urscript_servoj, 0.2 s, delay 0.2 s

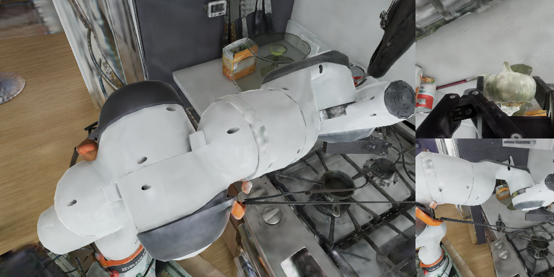R joints 74 -31 -99 -115 11 135 -76, 591 -252 180, 48 40 -78, -61 79 2, 57. Camera -89 -359 779, 52 41 -75, 62 -78 0
servoj([1.2877, -0.5345, -1.7360, -2.0069, 0.1879, 2.3620, -1.3347])
rq_move(85)

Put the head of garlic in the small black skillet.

servoj([1.2721, -0.4412, -1.8154, -2.0109, 0.1257, 2.3319, -1.2765])
rq_move(204)
